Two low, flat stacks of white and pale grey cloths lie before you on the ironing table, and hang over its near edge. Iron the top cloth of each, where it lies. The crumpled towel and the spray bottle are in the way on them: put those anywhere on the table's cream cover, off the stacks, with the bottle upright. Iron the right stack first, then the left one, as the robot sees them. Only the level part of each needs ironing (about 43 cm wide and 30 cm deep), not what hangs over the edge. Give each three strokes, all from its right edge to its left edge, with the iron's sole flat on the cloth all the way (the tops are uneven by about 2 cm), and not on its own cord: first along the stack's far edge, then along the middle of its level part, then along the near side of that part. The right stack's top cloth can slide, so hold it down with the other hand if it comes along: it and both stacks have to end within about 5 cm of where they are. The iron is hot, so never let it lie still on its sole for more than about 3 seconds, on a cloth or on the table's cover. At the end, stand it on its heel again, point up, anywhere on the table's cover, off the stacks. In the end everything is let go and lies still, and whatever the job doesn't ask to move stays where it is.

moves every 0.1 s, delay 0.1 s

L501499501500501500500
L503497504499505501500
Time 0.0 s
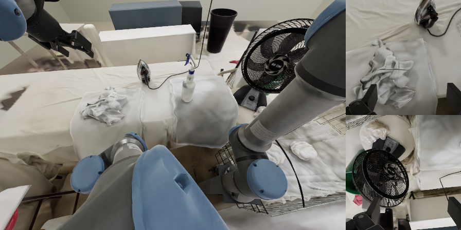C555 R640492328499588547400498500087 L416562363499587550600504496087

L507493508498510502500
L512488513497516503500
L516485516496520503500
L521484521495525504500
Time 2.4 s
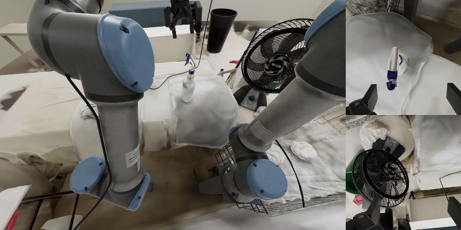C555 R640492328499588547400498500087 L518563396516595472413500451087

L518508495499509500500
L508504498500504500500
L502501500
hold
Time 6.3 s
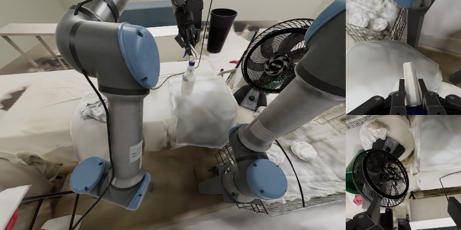C555 R640492328499588547400498500087 L528578394531582451416500446019

L498484506501479500490
L499485506501479500490
L498485506500479500490
L499485505500479500490
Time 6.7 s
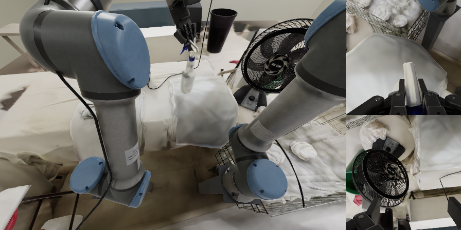C555 R640492328499588547400498500087 L527573396542582462433500426019

L499485506500479499490
L499485505500479499490
L498485506500480500490
L498487505500482500490
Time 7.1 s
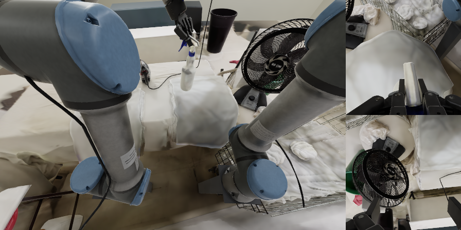C555 R640492328499588547400498500087 L526568399551582474455500411019

L499489504500485500490
L500493502500491499490
L500496500500497500490
hold
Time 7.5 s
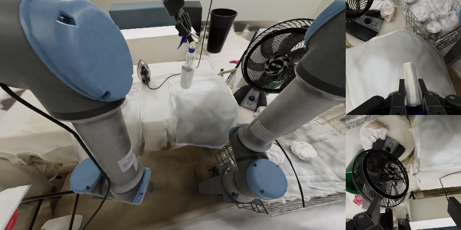C555 R640492328499588547400498500087 L526565400555582483470499405019

hold
hold
hold
L500500503501499500490
L497503511501496501490
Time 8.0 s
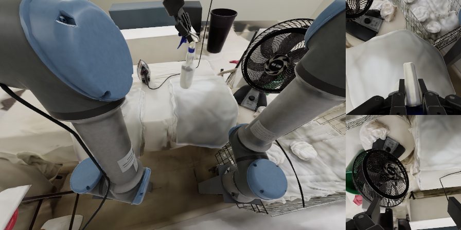C555 R640492328499588547400498500087 L526565400554582483470500405019

L492508523500492503490
L486513536500487504490
L480517548500483505490
L475520557501479505490
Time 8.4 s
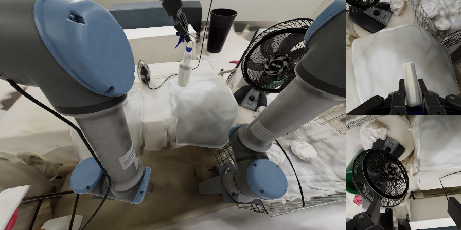C555 R640492328499588547400498500087 L523568409553584489481499402019

L470524565500476506490
L465524571501473505490
L460525576501470504490
L455526578502468503490
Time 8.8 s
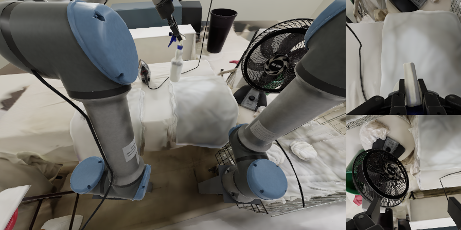C555 R640492328499588547400498500087 L512576433548587506512500401019

L452526579502467502490
L448525577503466501490
L445523574503465500490
L443522570504466498490
